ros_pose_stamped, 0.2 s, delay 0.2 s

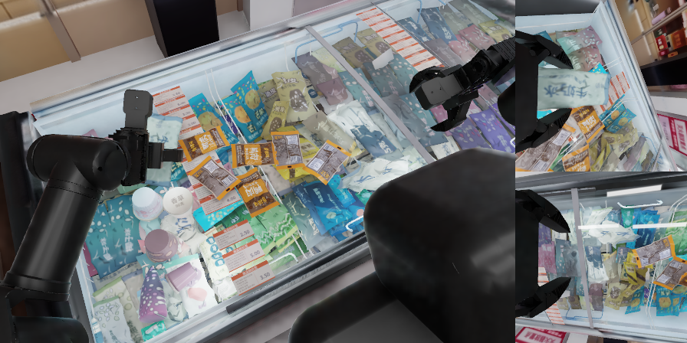R 385 -408 92, 31 1 -95, 95 0 31, 94. L 590 201 44, 53 -25 -81, -50 -86 -7, 86. Camera 55 204 757, 46 -23 -86, -45 -89 0
right_pose: {position: {x: 0.3850, y: -0.4076, z: 0.0922}, orientation: {x: 0.698, y: 0.698, z: 0.114, w: 0.109}}
right_gripper: {position: 0.0944}
left_pose: {position: {x: 0.5896, y: 0.2014, z: 0.0436}, orientation: {x: 0.916, y: -0.255, z: 0.304, w: 0.049}}
left_gripper: {position: 0.0861}

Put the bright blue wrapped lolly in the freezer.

right_pose: {position: {x: 0.3850, y: -0.4075, z: 0.0921}, orientation: {x: 0.699, y: 0.698, z: 0.114, w: 0.109}}
left_pose: {position: {x: 0.6284, y: 0.2373, z: 0.0415}, orientation: {x: 0.924, y: -0.211, z: 0.318, w: 0.036}}
left_gripper: {position: 0.0451}
